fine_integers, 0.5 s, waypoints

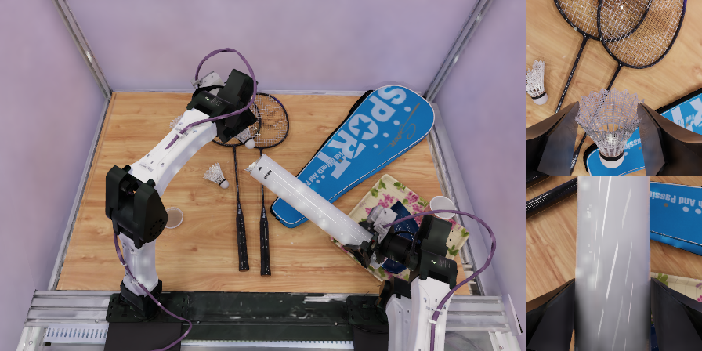R 157 -215 133, 54 76 -36, 83 -56 6, 64. L 437 89 215, 65 9 -76, 48 -82 32, 53. Camera -162 14 982, 50 0 -86, 1 -100 1
15699,-21550,13301,-19741,-10943,-13904,6404,43717,8872,21498,26842,8937,10391,5318

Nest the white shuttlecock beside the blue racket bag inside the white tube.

15429,-21824,13224,-20375,-10155,-13368,4322,41116,10108,22737,24703,12230,11642,4268
